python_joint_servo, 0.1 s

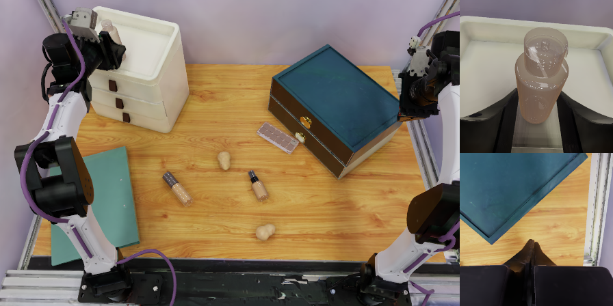R joints -11 97 108 -73 -4 -6, 363 -370 267, 48 -3 -88, -6 -100 0, 0. L joints 14 108 86 14 30 -1, 571 352 284, 95 -29 -12, -28 -95 9, 41. Camera -155 30 960, 51 1 -86, 2 -100 0
right.servo_j([-0.194, 1.697, 1.888, -1.270, -0.068, -0.113])
right.gripper.move(0.000)
left.servo_j([0.237, 1.882, 1.508, 0.238, 0.528, -0.019])
left.gripper.move(0.041)

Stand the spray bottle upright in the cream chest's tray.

left.servo_j([0.236, 1.900, 1.506, 0.276, 0.539, -0.011])
left.gripper.move(0.035)
